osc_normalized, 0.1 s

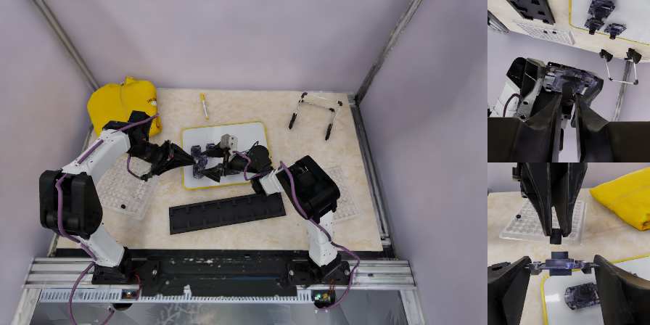R 325 74 147, 9 99 11, 100 -9 -1, 64. L 322 116 162, -6 -71 -70, 96 14 -23, 13. Camera -82 -48 931, 46 -2 -89, 0 -100 2

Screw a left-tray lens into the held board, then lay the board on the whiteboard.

[0.000, 0.000, 0.000, 0.000, 0.000, 0.000, 0.46, -0.002, 0.000, 0.001, 0.000, 0.000, 0.000, 1.00]
